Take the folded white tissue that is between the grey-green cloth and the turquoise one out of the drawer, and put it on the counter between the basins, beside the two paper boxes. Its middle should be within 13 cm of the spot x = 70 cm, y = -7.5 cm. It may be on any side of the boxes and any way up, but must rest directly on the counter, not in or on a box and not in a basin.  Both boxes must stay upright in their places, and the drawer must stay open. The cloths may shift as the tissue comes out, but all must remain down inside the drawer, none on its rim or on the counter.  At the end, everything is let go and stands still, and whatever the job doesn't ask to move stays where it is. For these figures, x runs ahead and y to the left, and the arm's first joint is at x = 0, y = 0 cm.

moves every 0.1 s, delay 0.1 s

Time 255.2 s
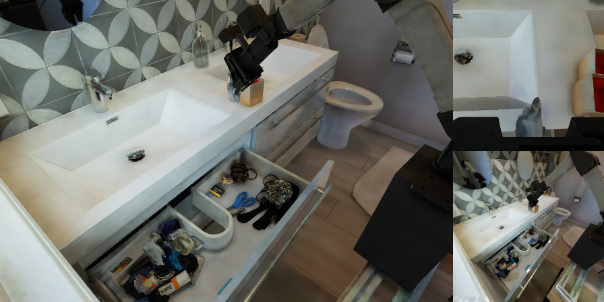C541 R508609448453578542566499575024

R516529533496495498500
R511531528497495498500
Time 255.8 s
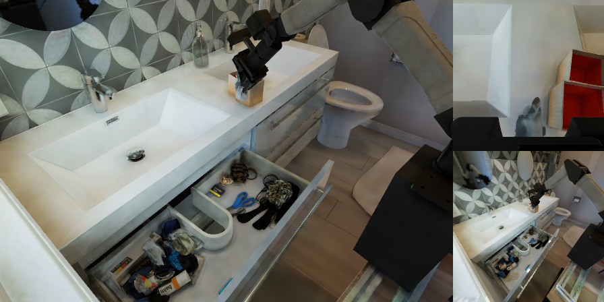C541 R514616462454579541565499576024

R502516499498497500500
R501514501
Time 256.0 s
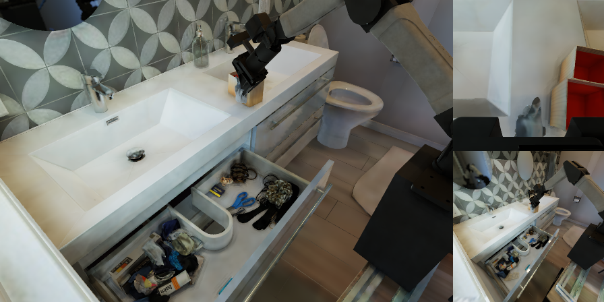C541 R514618462454580540565499576024

R501514501
R502514501
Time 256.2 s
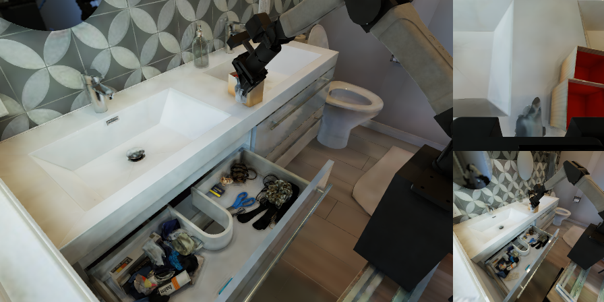C541 R514618462454580539564499577024

R502512502
R501509502
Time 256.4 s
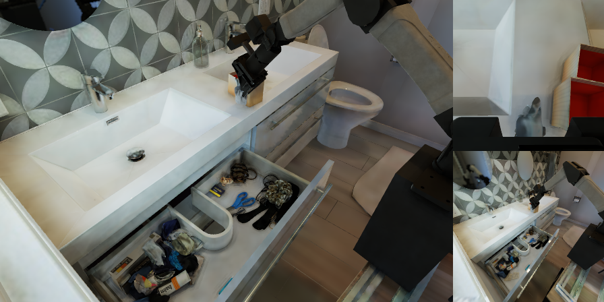C541 R514620461454580538563500577024

R500503503
R497497504
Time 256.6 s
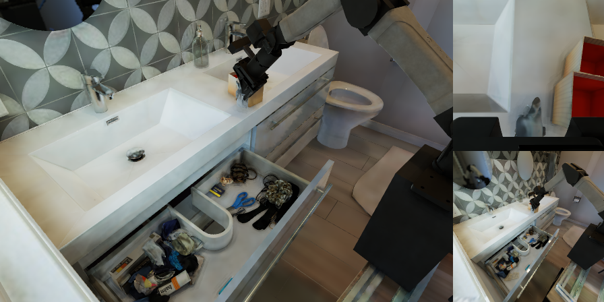C541 R515622461454581537563501578024

R496495504
R497495503
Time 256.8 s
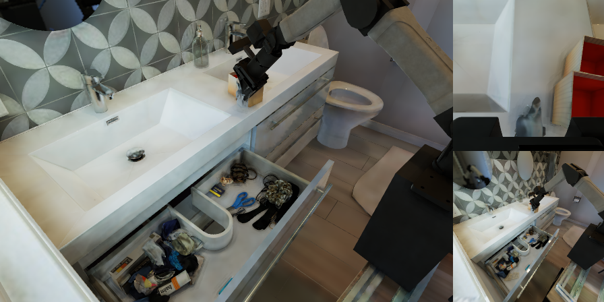C541 R515622461454581537563501578024

R499498501
hold
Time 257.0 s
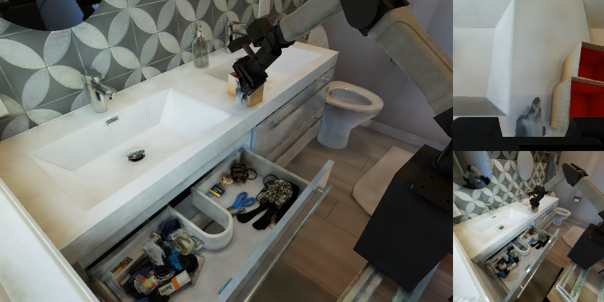C541 R514621462453580538563500578024

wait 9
R500507499
R499512500
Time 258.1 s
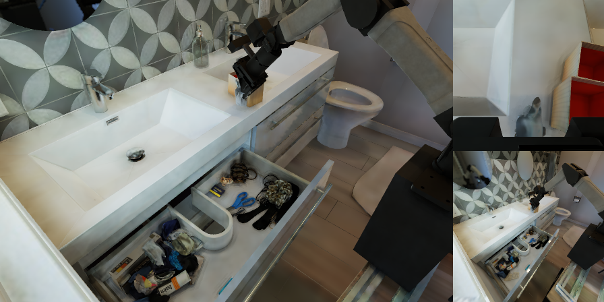C541 R514621462453580538563500578024

R498516501
R498520501
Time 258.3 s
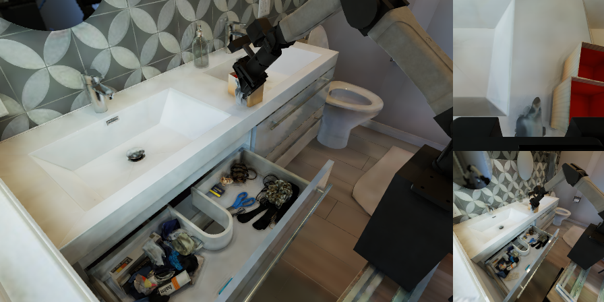C541 R514621462453579538563500578024

R498521501
R498517502
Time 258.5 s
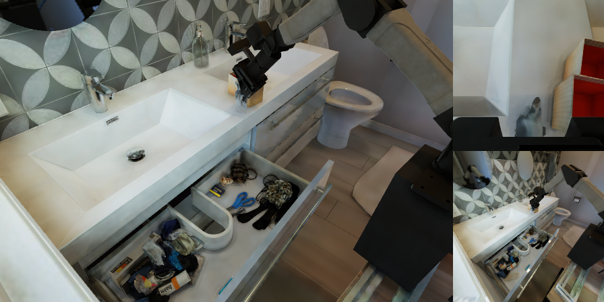C541 R514624462453580537563500578024

R496508504
R495501506
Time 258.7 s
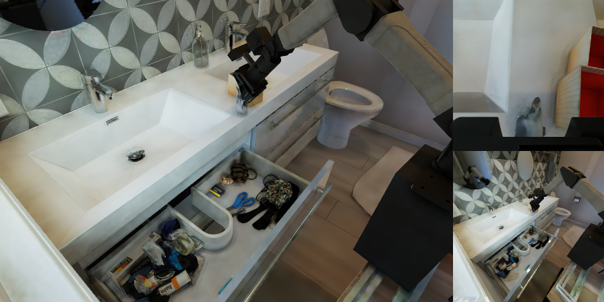C541 R515628461454581536563501578024

R494497507
R494497507
